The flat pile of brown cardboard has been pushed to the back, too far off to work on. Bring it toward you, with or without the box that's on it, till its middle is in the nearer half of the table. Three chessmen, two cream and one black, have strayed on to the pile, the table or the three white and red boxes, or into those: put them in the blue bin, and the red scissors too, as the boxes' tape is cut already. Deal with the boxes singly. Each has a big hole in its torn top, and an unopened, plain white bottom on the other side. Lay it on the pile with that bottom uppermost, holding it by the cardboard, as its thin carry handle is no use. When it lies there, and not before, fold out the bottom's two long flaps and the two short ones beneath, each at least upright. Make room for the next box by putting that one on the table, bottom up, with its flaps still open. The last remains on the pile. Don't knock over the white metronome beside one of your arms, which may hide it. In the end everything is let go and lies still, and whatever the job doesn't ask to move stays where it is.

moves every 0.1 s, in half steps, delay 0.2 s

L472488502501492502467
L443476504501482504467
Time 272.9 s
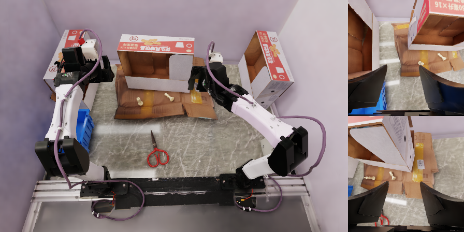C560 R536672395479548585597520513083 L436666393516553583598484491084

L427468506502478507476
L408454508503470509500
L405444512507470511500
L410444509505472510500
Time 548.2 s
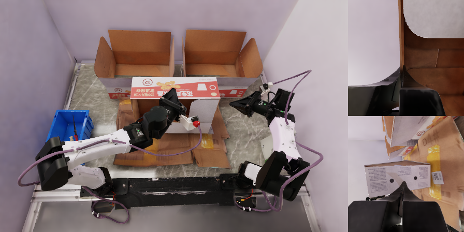C560 R570680371429534562534593488000 L510653363555507583499600493003

L502508501
L502508501
L500506500
L500506500
L500506500
L502506501
L502506499
L502506499
L502506499
L502506499498502501540
L502506499498502501540
L501502498499502502540
L494482498505500497511
L492472498508500494507
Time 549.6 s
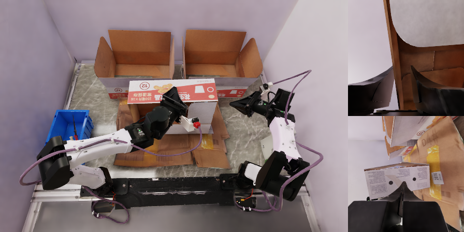C560 R570680371429534562534593488000 L511657363555512583496599489041

L492470498508498494500
L492472498508498494500
L492472498506498493500
L494476498506498493500
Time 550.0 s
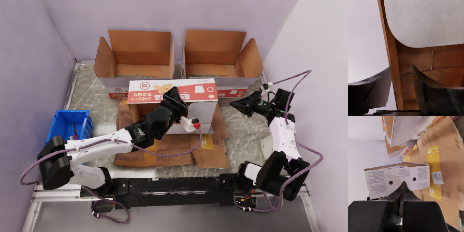C560 R570680371429534562534593488000 L511658363555512582495599488050

L496484501
L498492501
hold
hold
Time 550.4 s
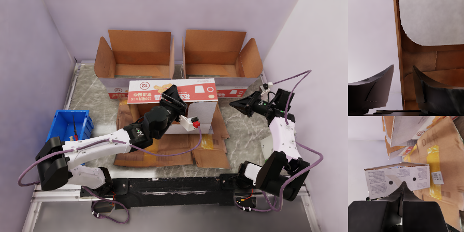C560 R570680371429534562534593488000 L511655363556508583498600491050

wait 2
R481500507500492506500 L489502474
R463498512502486515500 L477502445
R454498514501482519500 L470504433
R451500511503480526500 L466508419
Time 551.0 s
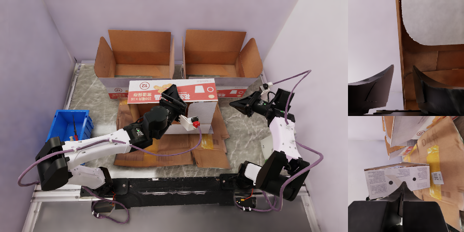C560 R569680371428533561534593489000 L510654362555507583499600492050

R457498506504478530500 L460514424496498505500
R463496504506478529500 L463526433495496509500
R468498497508476529500 L448528443495496511500
R472498490509476532500 L434528454495494511500
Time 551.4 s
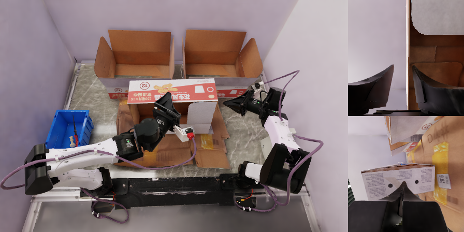C560 R563683373421527555525596489000 L505651350557503582502600494050

R475500484510476528500 L434530464495494511500
R475504478512474531500 L433512474485500502500
R474500474516474532500 L434500485476504495500
R477498472515476527500 L450502492474506495500
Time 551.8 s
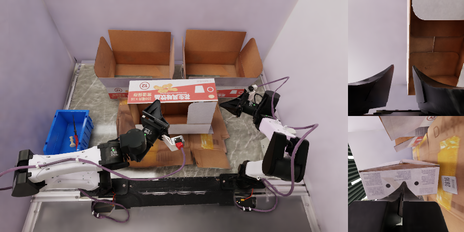C560 R559686373414515549512599490000 L495649342556502583503600495050

R482486476515482519500 L447486503469508487500
R488472478518486509500 L449480512464514479500
R491470481516490503500 L461488511467514484500
R492476483512492501500 L463496512464520481500
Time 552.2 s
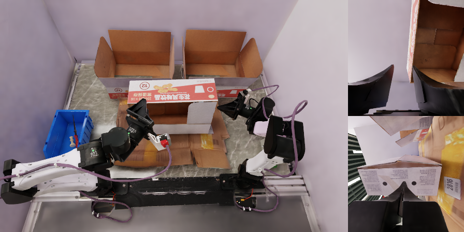C560 R557689372410504542500600491000 L484646341556505583511598487050

R493484488506494502500 L466500511461526476500
R493488489 L474504511466524480500
R494494492 L476508512464528475460
R495500494 L483514508461538470460
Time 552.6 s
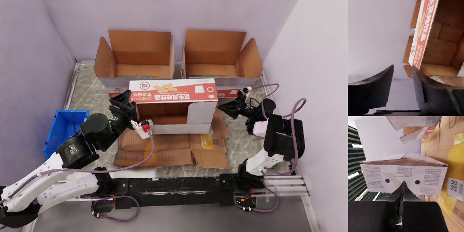C560 R557686370408501540499600497000 L472641346555507583524594476050

L488512505466532475461
L488512505465536469489
L506520502463546464500
L484538520456540458500
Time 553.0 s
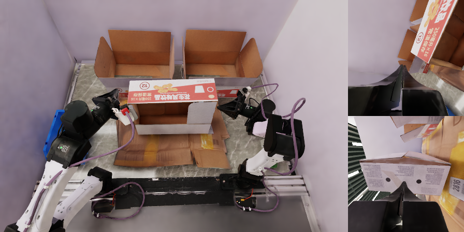C560 R556686369408500538499600498000 L461641351557510582535587465002

L481548523453540453500
L506560516456546450500
L512570516459544448500
L519560506468536459500
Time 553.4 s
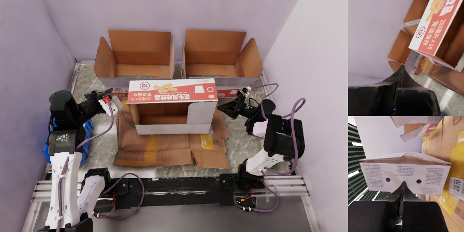C560 R556686369408500538499600497000 L454646357564512576546573450000

L519566508470530462500
L516568511471526462500
L509566511472522467500
L508572517470520466500
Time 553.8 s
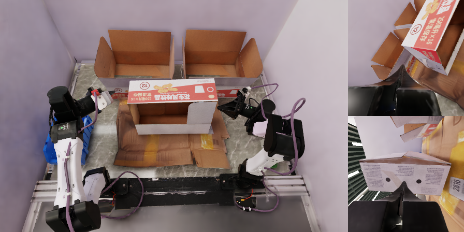C560 R556686369408500538499600497000 L454655360575510565550556434000

L511574520470518466500
L512578516470518468500
L514582517468516466500
L516576517470516466500
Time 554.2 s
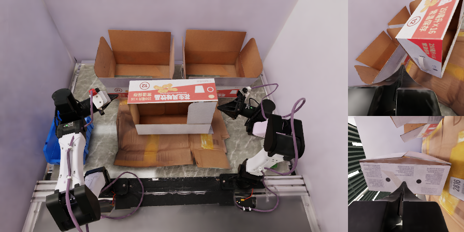C560 R556686369408500538499600497000 L454666363580506560553541426000

L519570514474516469500
L517550507480514475500
L520538504483514480500
L521532500487514481500
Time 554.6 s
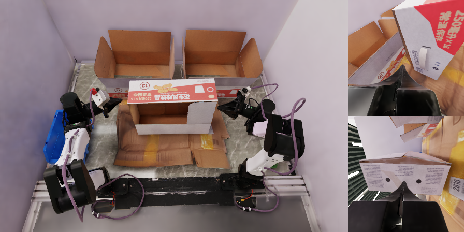C560 R556686369408500538499600497000 L455679368582502557555522419000

L523540500484514483500
L524546497482512484500
L523536494483512487500
L521528494485512487500
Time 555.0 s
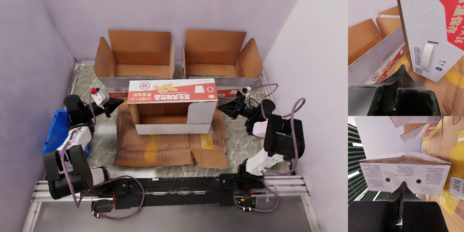C560 R556686369408500538499600497000 L456683370584498555554516417000

L518530495485510487500
L519536493483510489500
L519536493483510489500
L517532492484510491500
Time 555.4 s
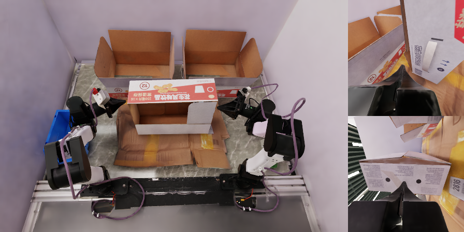C560 R556686369408500538499600497000 L457685371585496553553512416000

L515528490445510467500
L514524487406510443500
L514520487373510423500
L511512491356510414500
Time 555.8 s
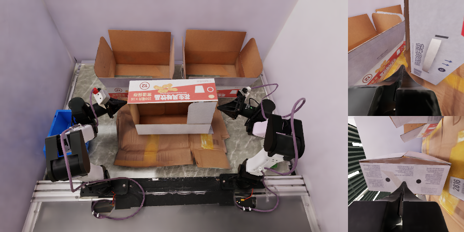C560 R556686369408500538499600497000 L458688371585495553553501415000

L508498494353510411500
L504492495349508410500
L500492494348508407500
L499490496346508407500
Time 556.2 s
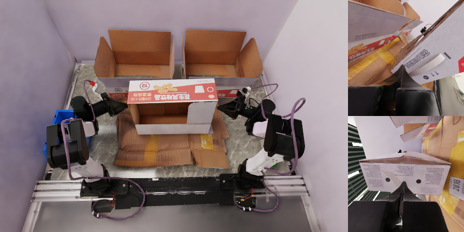C560 R556686369408500538499600497000 L460689370584496553538434435000

L496490499387506431500
L496488499428506456500
L496488499463504477500
L496494499479504487500
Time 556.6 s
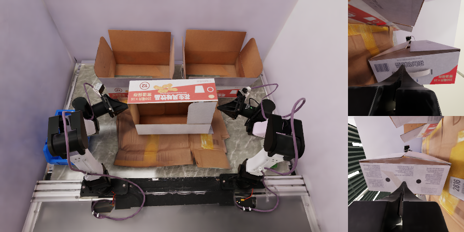C560 R556686369408500538499600497000 L460688370584497555504401488000

L496500501486504492500
L496504501489504495500
L496504501492504498500
L497504503
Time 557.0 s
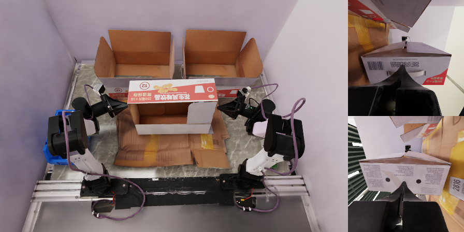C560 R556686369408500538499600497000 L460686370584497554497400498000

hold
hold
L500504500
L500504500
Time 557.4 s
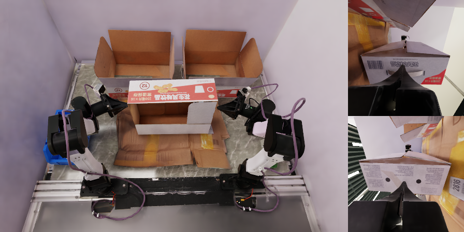C560 R556686369408500538499600497000 L459686370585497553496400501000

hold
hold
hold
hold
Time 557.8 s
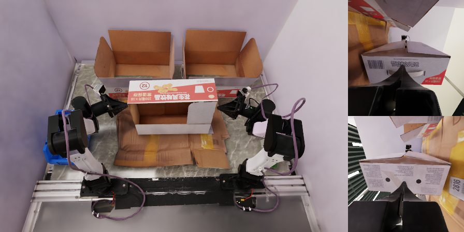C560 R556686369408500538499600497000 L459686370585498553496400502000

hold
R487502496 L513502498
R474504495 L522504496500498500500
R469506493 L529506494
R473502498 L531508493500496500500
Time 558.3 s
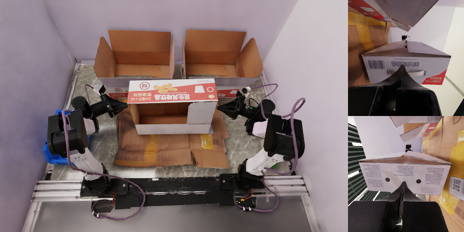C560 R555686369407500537499600497000 L459686370585498553497400501000

R482498503502506499500 L533508489
R486498504502508499500 L531506488
R486498504502506501500 L529502488
R487500502502506501500 L529498488
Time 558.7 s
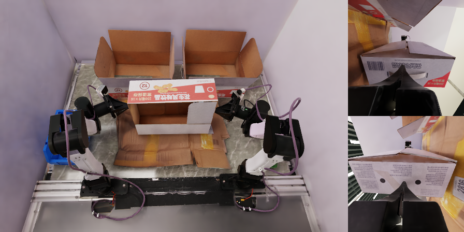C560 R550687367406501535499600496000 L462688370585498553497400502000

R487500502502506501500 L529496486504496499500
R491498503502506501500 L523496486504496499500
R493496504502506501500 L519494487504496499500
R494496505 L516494488
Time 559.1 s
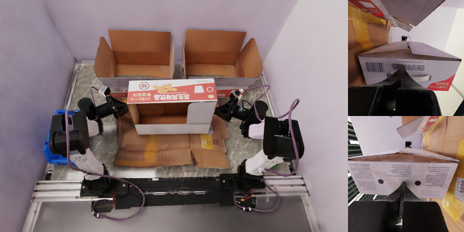C560 R548688366407501536499600496000 L465688370584499554497400503000

R495494503 L517494486
R495494503 L517494486
R495496503 L517494484
R494496500 L517494486
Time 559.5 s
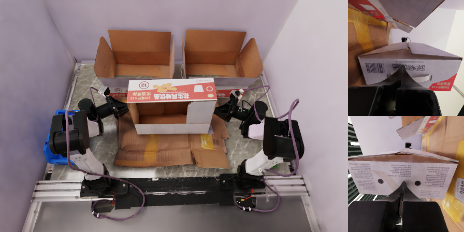C560 R548688367407501537499600496000 L465689370583498556497400502000

R496496501 L517494486
R494496498 L517496486502508501500
R495496496 L517496486502510501500
R493496496 L515498486502510501500
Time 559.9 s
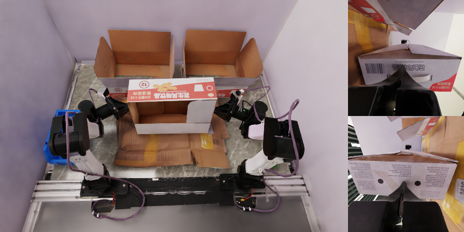C560 R548688367408501539499600496000 L465688370580498559496400502000

R493496494 L515498486502510501500
R493496494 L515498486502510501500
R493496494 L515498486502512501500
R493496494 L515498486502512501500
R493496494 L515498484502512501500
R491490489504494499500 L517490484502512501500
R486486483502494499500 L517484484502512501500
R486454483502494499500 L517454484502512501500
R486428483502494499500 L517428484500512500500
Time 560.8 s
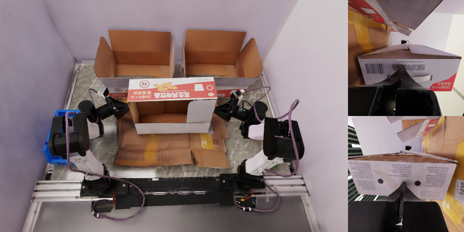C560 R548688368408501540499600496000 L465688370580498560496400502000

R487414486505492497500 L517412484503514503500
R488410492509490497500 L519408487507516506500
R487436494518490489500 L519432487516516515500
R488460492527490485500 L519458485525516522500
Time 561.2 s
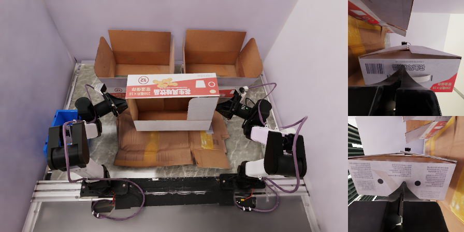C560 R548678366409500543500600500000 L465678370579496561497400497000

R489476488537490480500 L520474483533514529500
R489478486544490478500 L520476483541514531500
R489474486551488475500 L518472480548516535500
R487470486555488475500 L521468479552516536500
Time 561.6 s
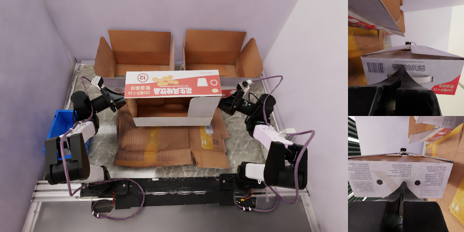C560 R549673367410501543507599512000 L465671369579497562506401487000

R487472486557488475500 L521468479552516536500
R487476486557488475500 L521470477552516536500
R490478485557488475500 L521474477552516534500
R489478486557488475500 L521476479552516534500
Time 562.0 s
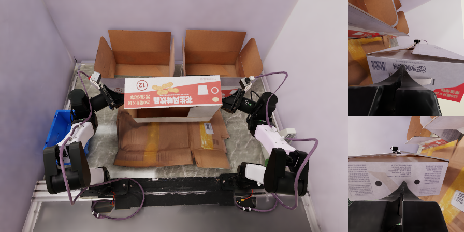C560 R549671366410502543519592534000 L465669368579497561523409466000

R488478484557488475500 L521478479552516534500
R488480484557488475500 L519480478552514536500
R488482484557488475500 L519482477552514536500
R489484486557490475500 L519484477550514536500
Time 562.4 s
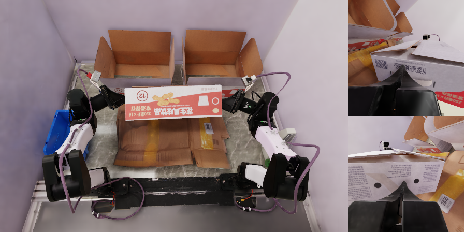C560 R549671366410503544529578555000 L466668366580496560537424446000

R489488486557490475500 L519490477550514536500
R490492485557490475500 L519496478549514533500
R488498484555488475500 L519504478547514533500
R489506482553488476500 L518512476545512532500
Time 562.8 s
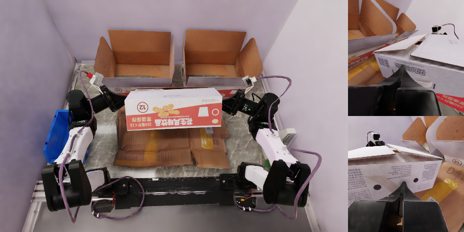C560 R549671366410502545538557573000 L466667364581495559548448430000

R489516482551488475500 L518522476542512533500
R489522482550488477500 L516528475542510533500
R490524485552488478500 L515532477542510533500
R490524485553488476500 L514540479542510533500
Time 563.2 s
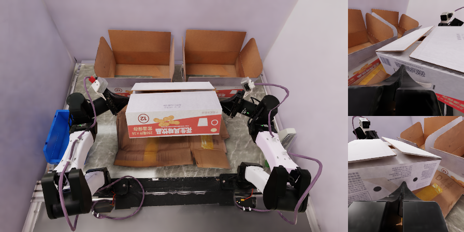C560 R549672365411502545543531585000 L467668362582494557554475420000

R489524488557490477500 L513546483542510533500
R488522490561490476500 L512548487544508534500
R488524490563488477500 L512546489545508532500
R490520493566488476500 L512542489549508533500
